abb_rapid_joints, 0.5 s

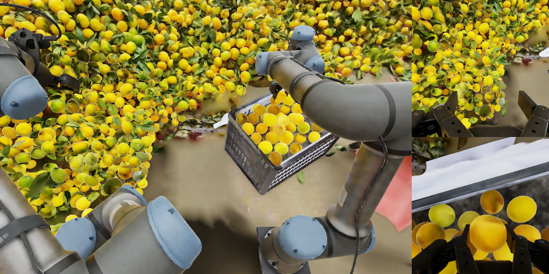R joints -85 -111 -92 -67 90 -12, 621 -396 332, 0 0 -100, 27 -96 0, 53. L joints -45 -55 -111 -84 70 40, 378 377 601, 47 -2 -88, 0 -100 2, 87. Camera -154 -26 1125, 57 -3 -82, -2 -100 2
T_ROB_R: MoveAbsJ [-84.8,-111.1,-92.1,-66.7,90.5,-11.6], vmax, fine, tool0;
T_ROB_R: g_MoveTo 52.6;
T_ROB_L: MoveAbsJ [-45.5,-54.6,-111.0,-84.4,70.0,39.8], vmax, fine, tool0;
T_ROB_L: g_MoveTo 87.5;

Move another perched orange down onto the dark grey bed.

T_ROB_R: MoveAbsJ [-87.3,-113.6,-85.1,-71.1,90.5,-14.1], vmax, fine, tool0;
T_ROB_R: g_MoveTo 28.9;
T_ROB_L: g_MoveTo 87.6;
